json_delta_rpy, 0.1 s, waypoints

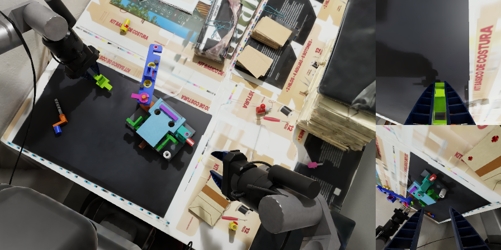R 319 -199 178, 14 55 -82, -83 -38 -40, 46. L 427 283 35, -6 -26 -96, 98 -20 -1, 15. Camera 229 -168 971, 19 10 -98, 44 -90 0

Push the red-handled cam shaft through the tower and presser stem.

{"right": {"position": {"x": -0.2, "y": -0.9, "z": 0.1}, "rotation": {"roll": -0.1, "pitch": 0.0, "yaw": 0.0}}, "left": {"position": {"x": 5.6, "y": -13.7, "z": 17.5}, "rotation": {"roll": -0.1, "pitch": -0.2, "yaw": 2.8}, "grip": 0.00}}
